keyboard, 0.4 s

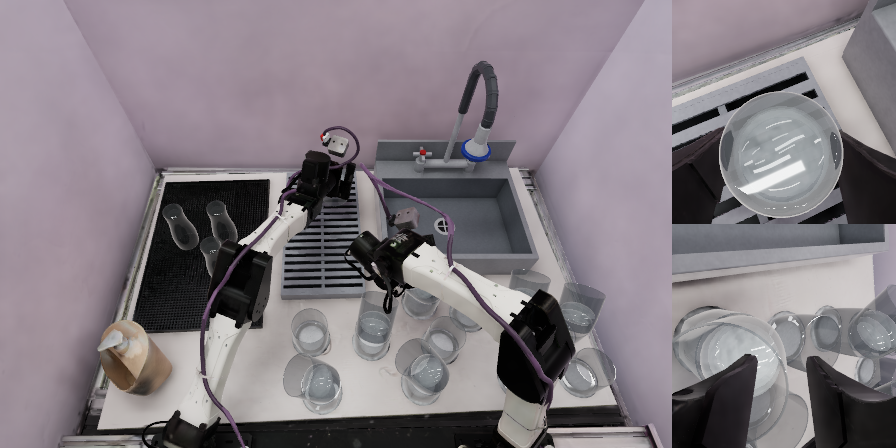R 216 780 417, 57 60 56, 78 -60 -16, 36. L 9 836 735, 34 38 86, 93 0 -37, 70. Camera 934, 1 82 57, 100 -1 0

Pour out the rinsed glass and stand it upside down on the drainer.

R> r1 x5 L> x36
